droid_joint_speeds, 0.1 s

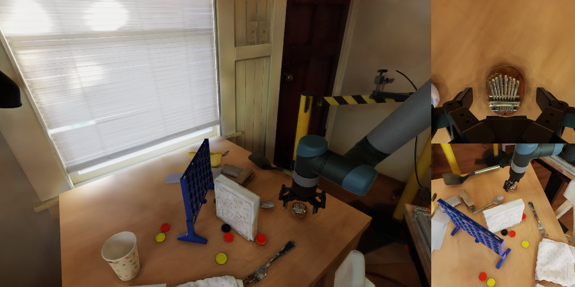R joints -204 -72 134 -158 -99 60, 438 -85 22, 2 -17 -98, -99 -11 0, 85. Camera 424 532 591, 42 -78 -46, -89 -45 -6

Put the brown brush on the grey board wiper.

[-0.02, -0.01, -0.02, 0.06, 0.02, 0.02, 0.47]
